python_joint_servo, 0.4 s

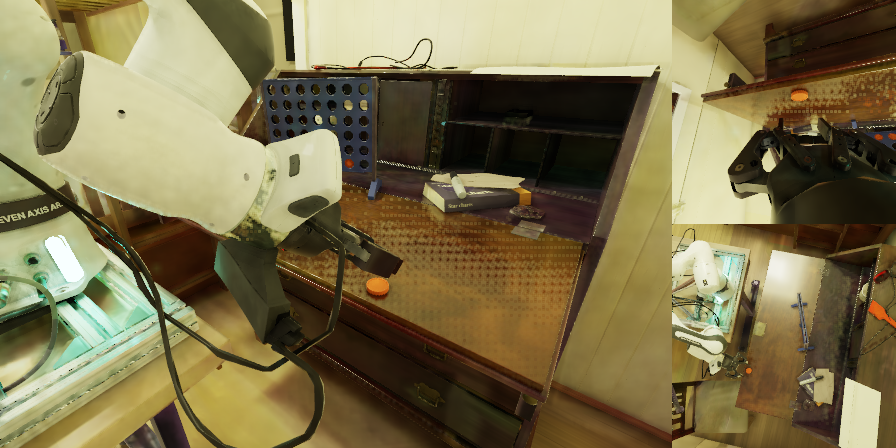R joints 26 -61 -107 -153 23 191 -104, 252 -447 45, 76 -24 -60, 32 95 2, 63. Camera -79 -630 269, 72 54 -43, 60 -80 -1
arm.servo_j([0.445, -1.065, -1.866, -2.679, 0.395, 3.335, -1.822])
arm.gripper.move(0.063)

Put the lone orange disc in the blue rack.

arm.servo_j([0.492, -1.124, -1.931, -2.653, 0.375, 3.371, -1.859])
arm.gripper.move(0.062)
